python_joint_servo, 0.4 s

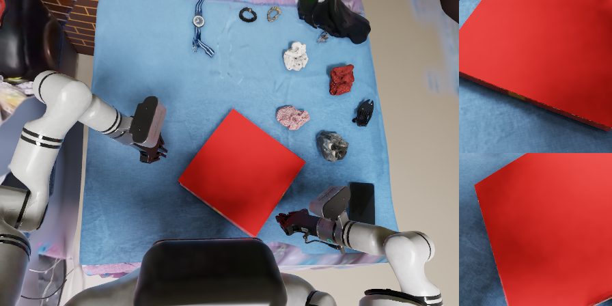R joints -29 87 -92 -121 -105 -78 151, 136 -232 78, 17 47 -86, 50 -80 -34, 8. L joints -43 -108 88 73 122 102 -105, 313 86 95, -13 -42 -90, -97 25 2, 9. Camera 149 5 861, 21 -12 -97, -2 -99 12
right.servo_j([-0.512, 1.514, -1.614, -2.120, -1.836, -1.354, 2.642])
right.gripper.move(0.008)
left.servo_j([-0.755, -1.890, 1.538, 1.273, 2.137, 1.777, -1.835])
left.gripper.move(0.009)

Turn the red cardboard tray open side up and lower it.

right.servo_j([-0.596, 1.516, -1.644, -2.145, -1.825, -1.331, 2.497])
left.servo_j([-0.889, -1.932, 1.596, 1.105, 2.150, 1.762, -1.757])
left.gripper.move(0.007)
